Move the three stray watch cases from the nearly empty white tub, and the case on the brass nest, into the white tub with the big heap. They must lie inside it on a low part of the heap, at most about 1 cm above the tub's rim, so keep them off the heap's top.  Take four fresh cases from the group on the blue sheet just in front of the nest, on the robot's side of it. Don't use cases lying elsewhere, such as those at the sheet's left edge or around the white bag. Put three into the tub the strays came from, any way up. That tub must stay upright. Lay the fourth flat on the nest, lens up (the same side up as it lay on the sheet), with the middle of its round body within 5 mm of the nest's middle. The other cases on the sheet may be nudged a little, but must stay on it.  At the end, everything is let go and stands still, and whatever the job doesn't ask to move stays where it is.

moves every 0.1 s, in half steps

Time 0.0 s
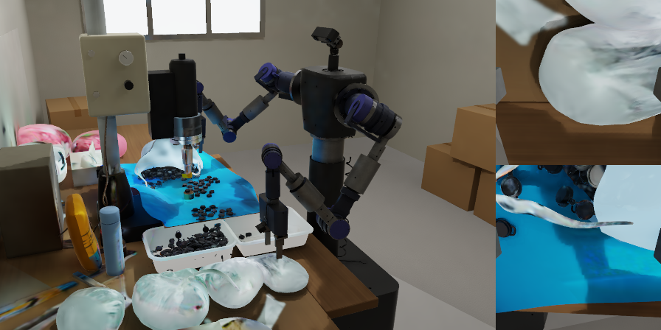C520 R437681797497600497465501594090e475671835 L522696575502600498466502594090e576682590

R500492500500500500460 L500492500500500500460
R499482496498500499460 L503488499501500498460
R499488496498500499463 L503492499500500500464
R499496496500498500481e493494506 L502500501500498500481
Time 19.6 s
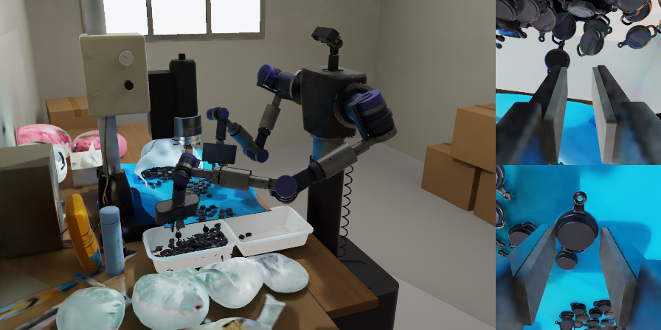C520 R464699733491594466597500474025e516688799 L431708631482586548412508452014e532646590

L503506474
hold
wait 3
L502500501499502502500e500500500
L501498504497508503500e499500502
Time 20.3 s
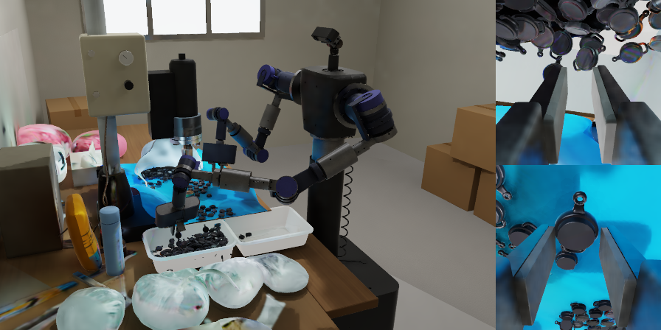C520 R464699733491594466597500474025e516688799 L431708629482586547412507453014e533646589

L501498509493516506500e498498506
L501494515491522512500e501502504
L503494520490530516500e501504504
L504494523487536519500e500502506
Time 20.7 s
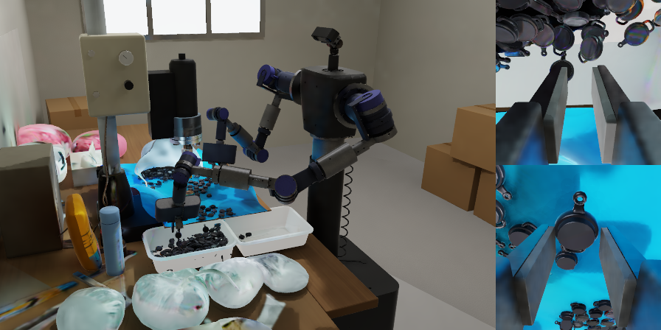C520 R464699733491594466597500474025e516688799 L432707633482588545404495471014e532645591

L505492527484542520500e498502510
L508492531482548521500e496500511
L507490534481552523500e498500512
L508490537481554523500e497502514
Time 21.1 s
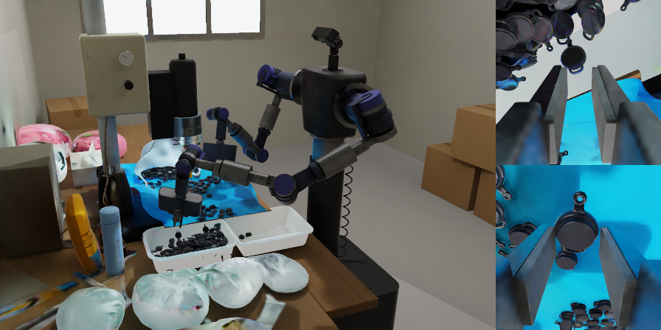C520 R464699733491594466597500474025e516688799 L433705639483591539403478510014e531646593

L509488539480558525500e497502514
L510488542480562525500e497502514
L512490543478562524500e496502516
L514488543478562524500e497502514
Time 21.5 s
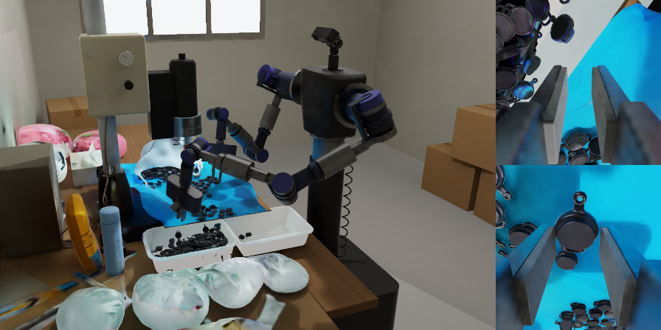C520 R464699733491594466597500474025e516688799 L435703648482593532424466556014e531646596

L514488543479564522500e497502514
L514488543479564522500e496502516
L515486546479562522500e499502515
L516488544480560520500e500502513
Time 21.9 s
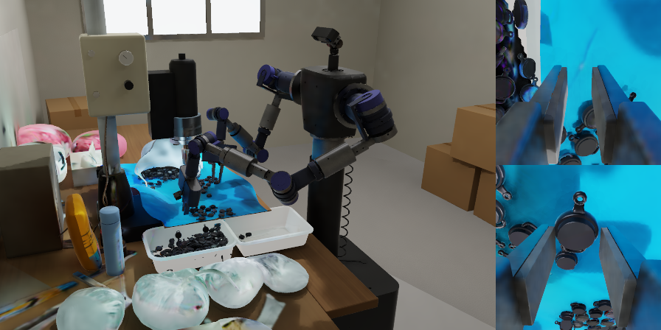C520 R464699733491594466597500474025e516688799 L438700657480595526466469589014e530646599

L515490540482558519500e500502513
L517490540482554519500e500504513
L516490538483550517500e500502513
L515490533484546513500e498500512
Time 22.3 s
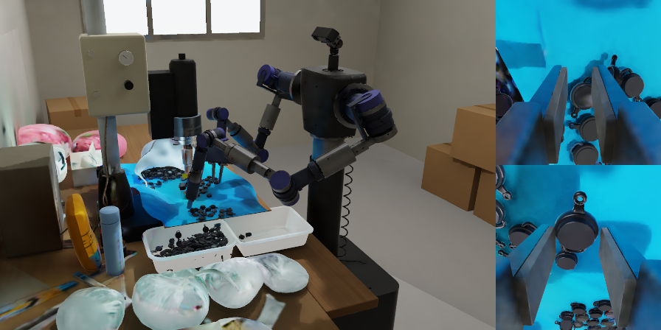C520 R464699733491594466597500474025e516688799 L441698664477595522504478598014e530646601

L513492528485540512500e498500512
L512494526488534510500e498500510
L511494521491526507500e500500506
L508496514494518504500e499500504
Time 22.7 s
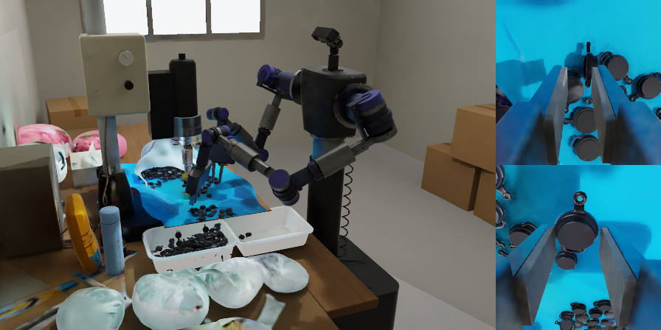C520 R464699733491594466597500474025e516688799 L444697670475595519531489594014e529646604

L504498508497512503500e499500502
L502500505e500502500
L501500503
hold
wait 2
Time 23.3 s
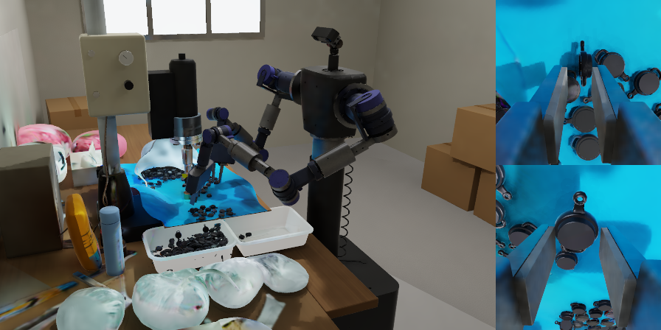C520 R464699733491594466597500474025e516688799 L444697671475595519535491593014e529646604

L500506506500500500509
L500514513500500500509
L496520511
L493526508
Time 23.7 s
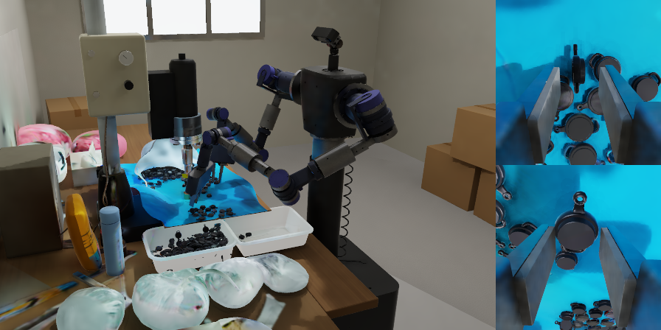C520 R464699733491594466597500474025e516688799 L444700673475595519535491593023e529647606

L493526506
L496520505
L497514503
L497512501
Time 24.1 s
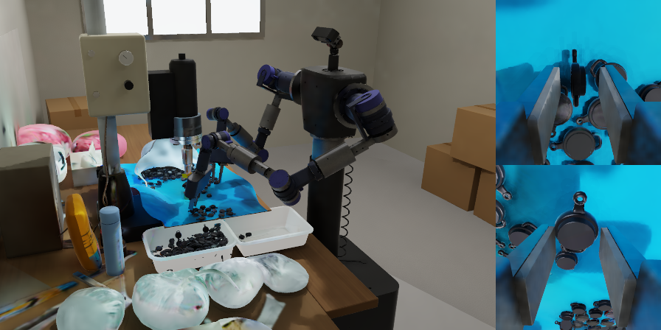C520 R464699733491594466597500474025e516688799 L443703673475595519535491593023e530648607

L500510500
L500508500
L499506502500500500483
L499502502500500500483
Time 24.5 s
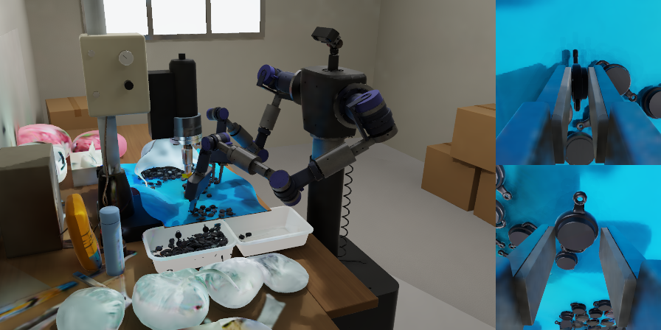C520 R464699733491594466597500474025e516688799 L443705674475595519535491593010e530648607

hold
hold
hold
L501488498
L503476497
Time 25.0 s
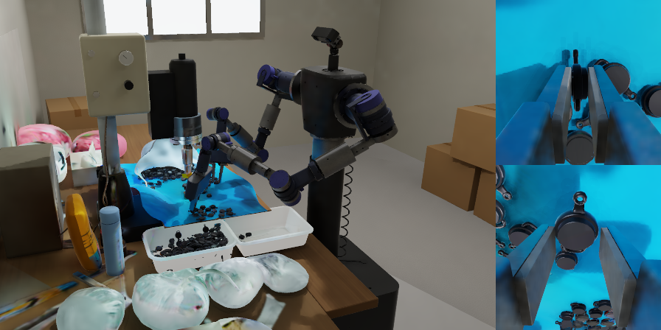C520 R464699733491594466597500474025e516688799 L443705674475595519535491593010e530648607

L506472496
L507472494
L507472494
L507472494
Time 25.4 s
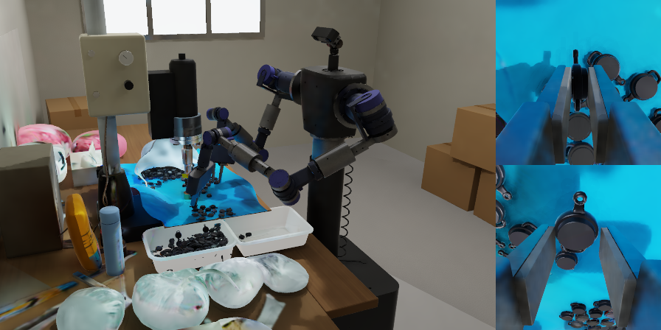C520 R464699733491594466597500474025e516688799 L445699673475595519536491593010e529647606

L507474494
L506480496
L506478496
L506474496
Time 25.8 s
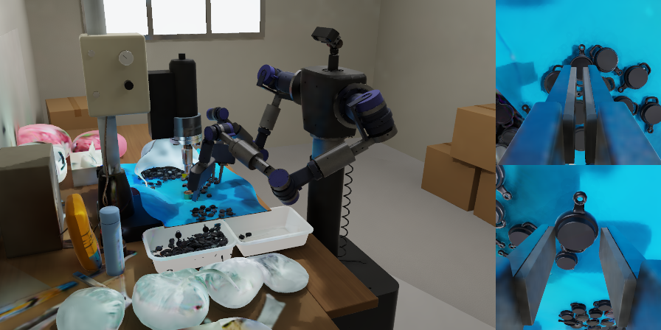C520 R464699733491594466597500474025e516688799 L446694672475595519536491593004e529646604

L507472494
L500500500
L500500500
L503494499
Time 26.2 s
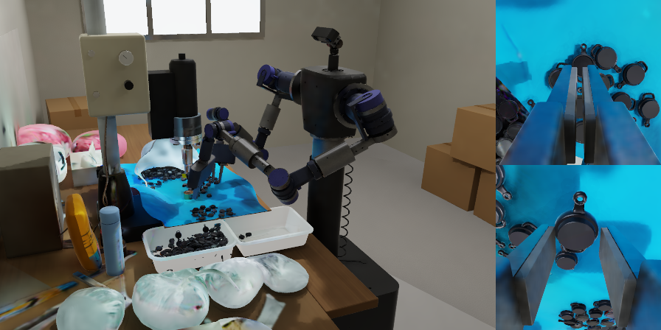C520 R464699733491594466597500474025e516688799 L446692671475595519536491593003e529645603

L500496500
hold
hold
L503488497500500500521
